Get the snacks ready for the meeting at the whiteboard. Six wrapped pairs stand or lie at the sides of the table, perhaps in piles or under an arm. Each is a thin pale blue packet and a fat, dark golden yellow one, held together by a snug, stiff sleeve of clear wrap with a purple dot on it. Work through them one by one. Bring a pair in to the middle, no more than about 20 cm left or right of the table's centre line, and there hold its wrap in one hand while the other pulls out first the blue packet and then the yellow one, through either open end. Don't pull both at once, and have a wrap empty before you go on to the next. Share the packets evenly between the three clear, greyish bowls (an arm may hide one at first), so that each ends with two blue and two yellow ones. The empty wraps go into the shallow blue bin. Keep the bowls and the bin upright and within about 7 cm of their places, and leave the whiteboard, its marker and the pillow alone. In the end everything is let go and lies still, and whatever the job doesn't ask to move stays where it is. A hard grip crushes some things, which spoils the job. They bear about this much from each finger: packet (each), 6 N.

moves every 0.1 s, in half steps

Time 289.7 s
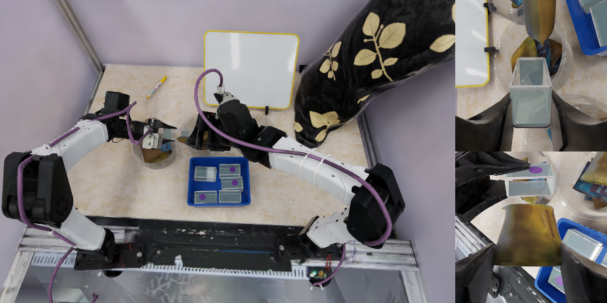C561 R476667351434553553573560532068 L456682368591539512485560422034

hold
R502504502
hold
hold
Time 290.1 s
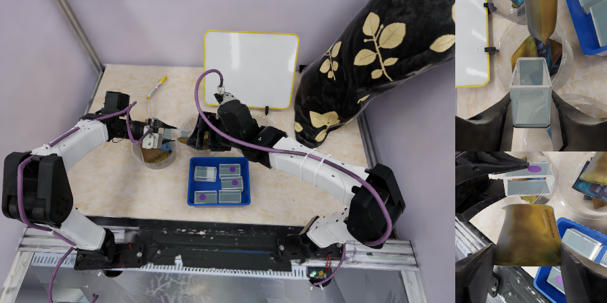C561 R476667351434553553573560532068 L456682368591539512485560422034

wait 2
R516500505504502496500
R534502508506504492500
R555512521511510483500 L506496496496498504490
R570522535515514477500 L510494492492496508490
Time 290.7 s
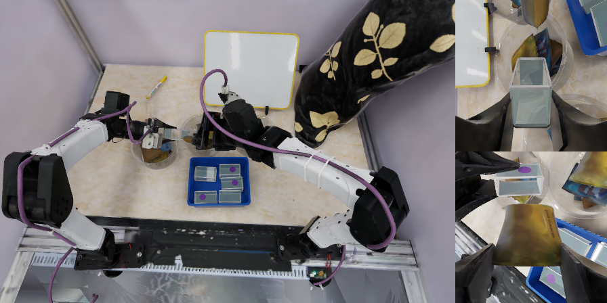C561 R480667352435554554575558532068 L456682368591539512485560422034

R558524533513512477500 L510494490490496510490
R562534541513514473500 L521496477481490521490
R566536545515516471500 L534496462475486529490
R558532539513514473500 L532496462477484527490
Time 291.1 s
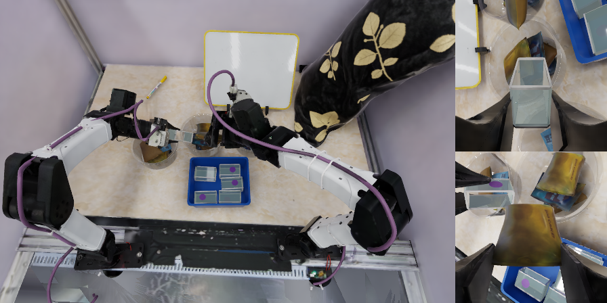C561 R490672358446557562583546531068 L461681365588546510482552417034

R564534545515516471500 L532494456475480531490
R564530549517516471500 L524498459474474535490
R556528543515514475500 L516502467476474533490
R562530549517516473500 L522504459476474535490
